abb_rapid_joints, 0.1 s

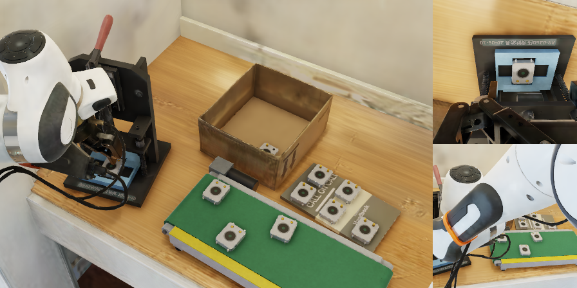R joints 6 16 14 -133 -17 164 16, 554 213 131, 27 9 -96, -32 95 0, 81. Camera 149 -369 899, 54 40 -74, 59 -81 0
MoveAbsJ [5.8,16.1,13.6,-132.7,-16.9,164.1,16.1], vmax, fine, tool0;
g_MoveTo 81.1;

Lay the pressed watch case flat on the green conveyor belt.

MoveAbsJ [10.3,23.4,8.2,-129.8,-22.8,169.7,21.3], vmax, fine, tool0;
g_MoveTo 81.6;
